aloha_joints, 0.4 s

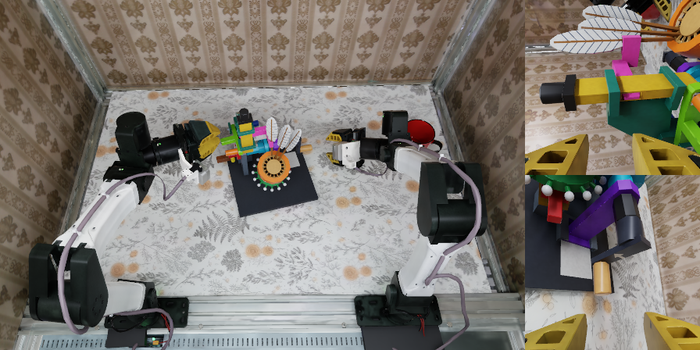R joints -3 104 59 -2 -57 -96, 412 -168 121, 37 83 -41, 69 5 73, 36. L joints -10 75 49 11 57 104, 339 123 278, 41 -90 -15, -6 14 -99, 26. Camera -161 0 965, 50 2 -87, 0 -100 -2
[-0.169, 1.312, 0.855, 0.188, 1.002, 1.816, 0.28, -0.046, 1.823, 1.024, -0.031, -0.994, -1.667, 0.38]

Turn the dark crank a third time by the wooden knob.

[-0.169, 1.312, 0.855, 0.188, 1.002, 1.816, 0.28, -0.058, 1.928, 0.986, 0.228, -1.073, -1.808, 0.39]
